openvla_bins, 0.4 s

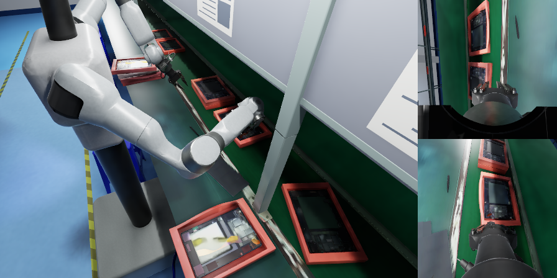R 187 -23 1147, 5 31 95, 89 -45 10, 0. L -147 -324 1357, 53 43 73, -74 65 16, 30. Camera 852, 0 -72 -69

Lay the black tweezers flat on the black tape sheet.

128 129 133 122 131 128 0 128 128 128 128 128 128 86
